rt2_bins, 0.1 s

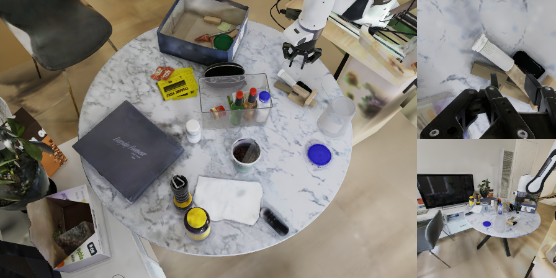R 413 -15 122, -1 0 -100, -56 83 0, 40. Camera 1200 360 1094, -30 -33 -89, -74 67 0

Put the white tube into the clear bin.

0 128 127 124 128 128 142 141
